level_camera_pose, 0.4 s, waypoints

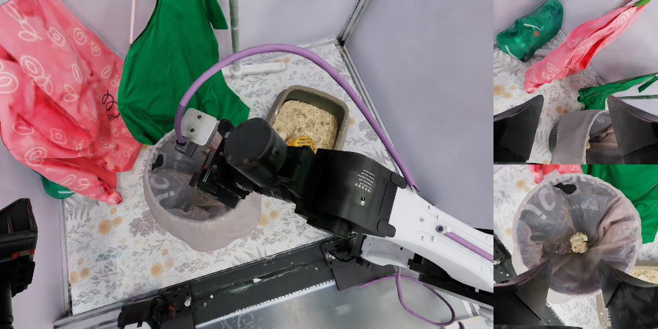R -56 417 108, -74 60 32, 39 -1 92, 61. L -349 353 2, -58 30 76, 50 -61 62, 87. Camera 767, 0 96 27, 100 0 0
R486604277426560532539499592061 L413588250442530576550439562087

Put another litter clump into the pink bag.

R488604276425558532539500592062 L413588250442529576550440562087
